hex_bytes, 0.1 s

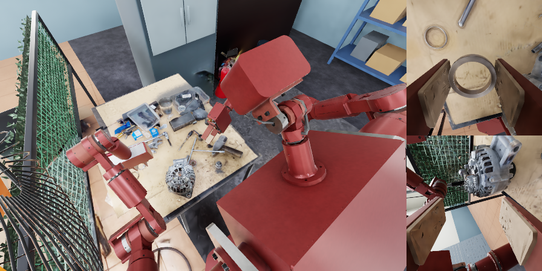R 17 655 452, -55 37 -74, 32 92 23, 47. L -256 705 351, 5 98 20, 91 -13 40, 35. Camera 851, 0 81 58, 100 0 0

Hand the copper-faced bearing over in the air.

7F485183870B8376E15F979773C92888072E7CBFFF
